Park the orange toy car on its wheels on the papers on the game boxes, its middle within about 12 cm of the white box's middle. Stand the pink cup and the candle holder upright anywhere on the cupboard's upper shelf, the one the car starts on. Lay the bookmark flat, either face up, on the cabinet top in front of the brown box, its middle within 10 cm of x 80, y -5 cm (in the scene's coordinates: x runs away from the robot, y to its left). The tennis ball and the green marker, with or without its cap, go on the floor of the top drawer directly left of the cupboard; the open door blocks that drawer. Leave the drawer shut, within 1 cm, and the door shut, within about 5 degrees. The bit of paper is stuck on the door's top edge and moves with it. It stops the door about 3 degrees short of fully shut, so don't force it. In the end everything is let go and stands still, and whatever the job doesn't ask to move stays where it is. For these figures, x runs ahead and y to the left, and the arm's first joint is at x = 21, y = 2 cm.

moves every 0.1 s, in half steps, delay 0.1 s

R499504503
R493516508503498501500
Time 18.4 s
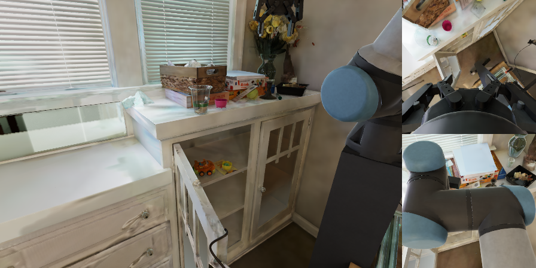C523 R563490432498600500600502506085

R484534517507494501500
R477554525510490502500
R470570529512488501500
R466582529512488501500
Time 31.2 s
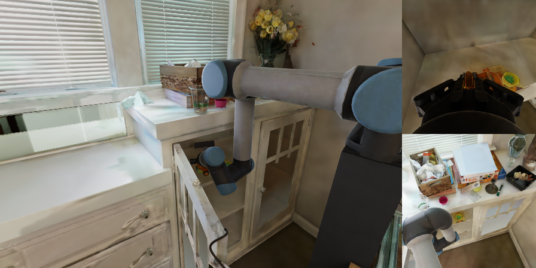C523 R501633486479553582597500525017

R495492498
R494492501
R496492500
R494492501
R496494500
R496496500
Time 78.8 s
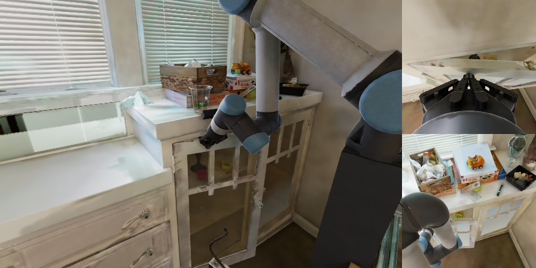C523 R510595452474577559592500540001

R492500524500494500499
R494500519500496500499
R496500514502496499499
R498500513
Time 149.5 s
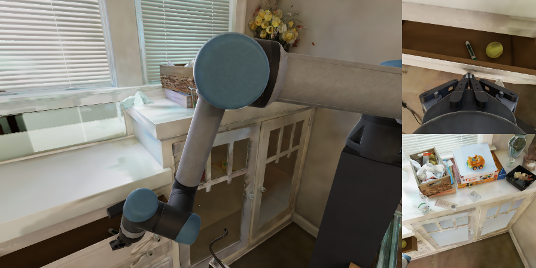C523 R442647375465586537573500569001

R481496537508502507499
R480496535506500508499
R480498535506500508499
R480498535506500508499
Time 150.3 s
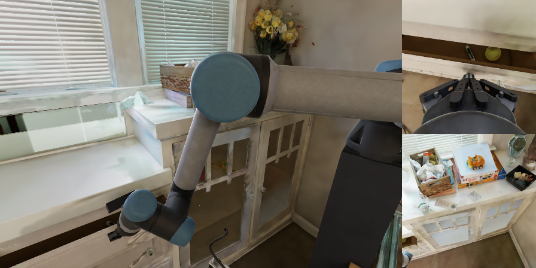C523 R436647385459580544573500569001

R479496538506500508499
R481496537506502508499
R480496535507502505499
R482498534507502505499
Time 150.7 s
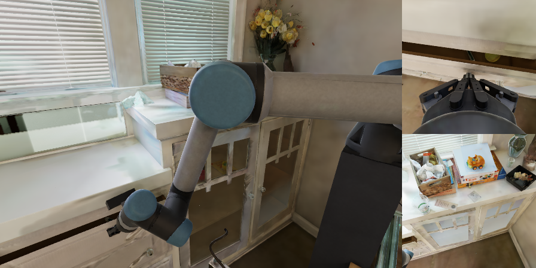C523 R432647390455576547573500569001

R480496535507500505499
R481496537506500508499
R481496537506500508499
R481496537506502508499
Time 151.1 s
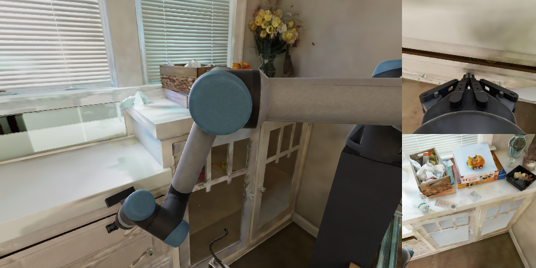C523 R429647395453573550572500569001

R482496534
R484496533
R487498527
R491498521
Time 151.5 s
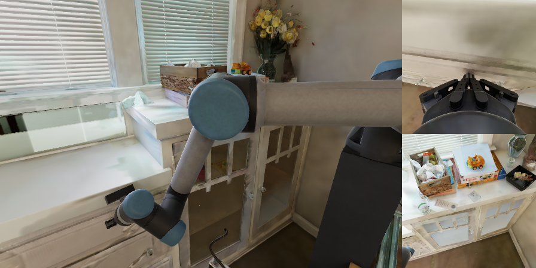C523 R426647400451571551573500569001

R496498514
R498498510
R514478493
R528456476
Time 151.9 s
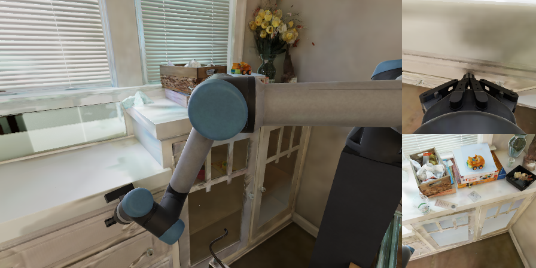C523 R426647401451571552573500569001

R556438464489504492539
R567434465479508482539
R584426474473512478540
R587418486475512479540
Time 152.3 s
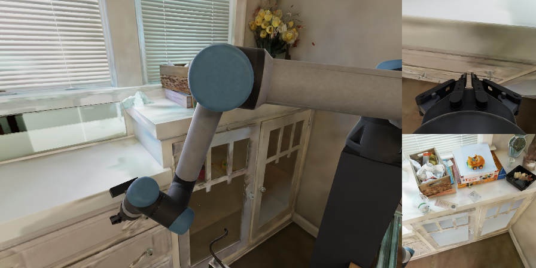C523 R437638395459578547575500566019

R557442497485508490540
R520468503494504497540
R494490505499500503538
R496492505498500501527
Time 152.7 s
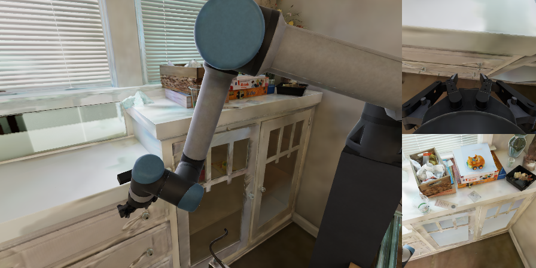C523 R446631393467585541578500563064

R496492505500500500515
R494490505
R496492505
R496494502
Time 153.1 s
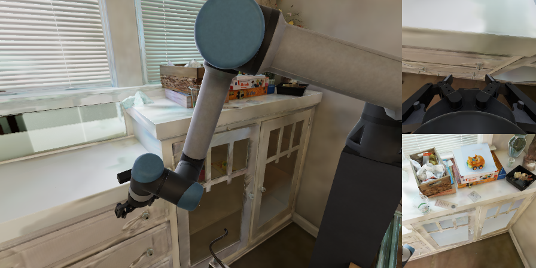C523 R446630393467585541578500563085

hold
hold
hold
hold
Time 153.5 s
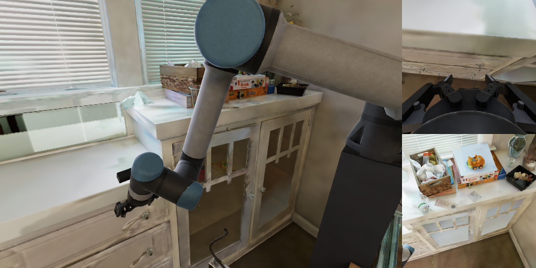C523 R446629394467585541578500563085

hold
hold
hold
hold
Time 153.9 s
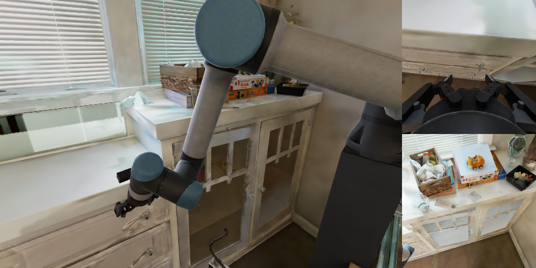C523 R446629394467585541578500563085

hold
hold
hold
hold
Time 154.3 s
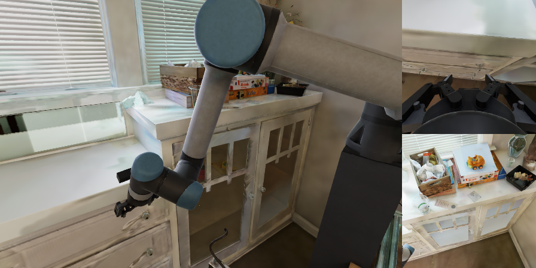C523 R446629394467585541578500563085

hold
hold
hold
hold
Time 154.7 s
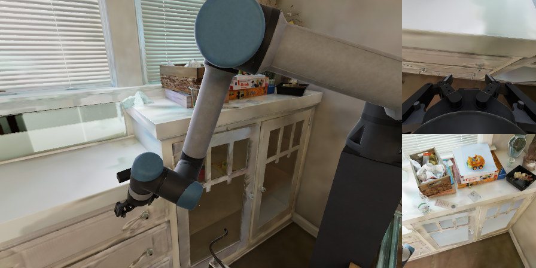C523 R446629394467585541578500563085

done
